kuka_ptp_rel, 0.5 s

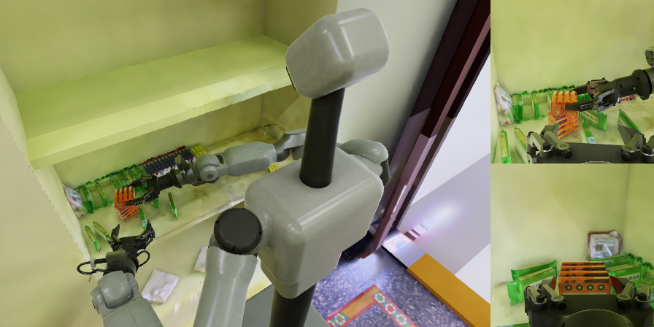R joints 0 78 -54 81 63 -11 -1, 518 347 91, 31 92 -25, 95 -32 1, 82. L joints 134 -47 -87 -127 -57 4 27, 355 369 125, 89 -37 -27, -39 -92 0, 89. Camera -353 424 926, 62 -42 -66, -55 -83 0

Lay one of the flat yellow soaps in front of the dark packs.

R: PTP_REL {A1 0.32, A2 -0.64, A3 0.67, A4 1.86, A5 0.75, A6 -1.49, A7 1.63}
R: GRIP(89.0)
L: GRIP(89.4)
